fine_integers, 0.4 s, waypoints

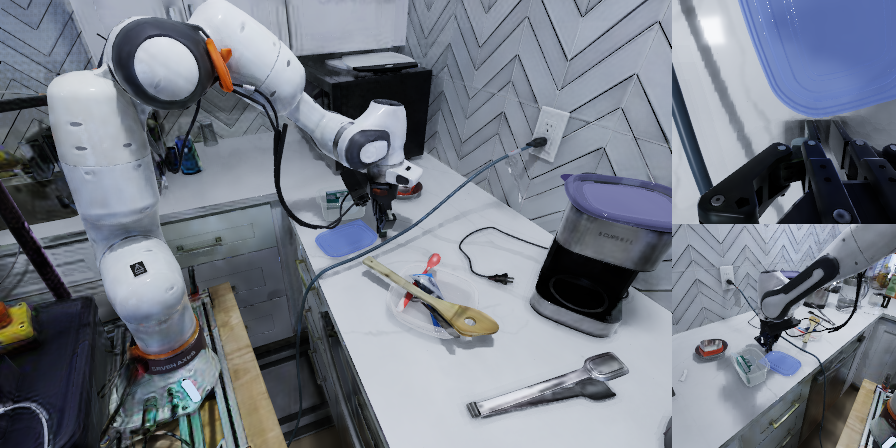R 549 62 13, 0 0 -100, 25 97 0, 17. Camera 125 -547 544, 35 75 -56, 89 -45 -4
54888,6169,1297,-4012,-31130,28,1690

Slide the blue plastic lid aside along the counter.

50437,4086,1817,-2241,-31254,-76,1717
